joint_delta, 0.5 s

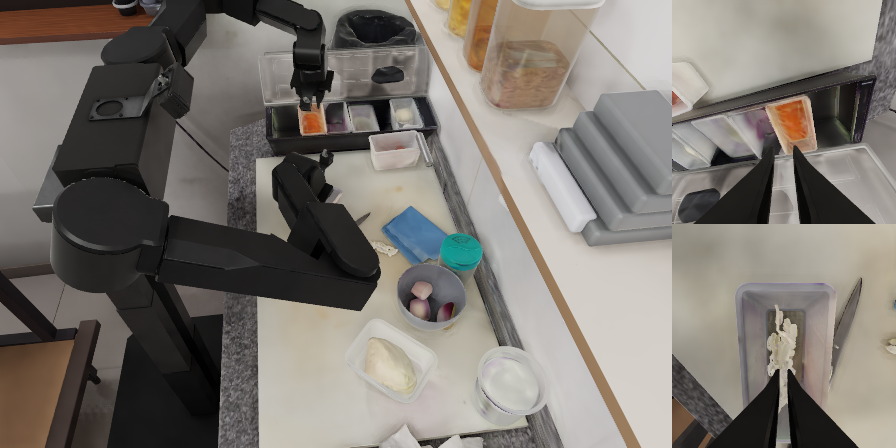R joints -64 0 101 -106 -68 -54 69, 299 129 87, 13 22 -97, 81 -58 -2, 7. L joints 96 -72 -108 101 47 -73 -56, 330 415 180, 4 17 -98, -96 27 0, 19. Camera 266 -625 922, 7 64 -77, 99 -12 0

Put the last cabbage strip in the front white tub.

R511500517523496509480513 L500500500500500500500501
